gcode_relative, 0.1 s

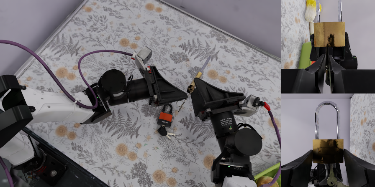R 414 -12 198, 71 70 0, 0 -1 -100, 57. L 374 14 192, 71 -70 -2, -3 -6 100, 7. Camera 139 -6 762, 29 19 -94, 54 -84 0

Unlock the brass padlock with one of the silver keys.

T1 G91 G1 X0.0 Y0.0 Z0.0 A0.0 B0.0 C0.0 S16.3
T2 G91 G1 X-5.8 Y-0.4 Z0.0 A0.0 B0.0 C0.0 S0.0
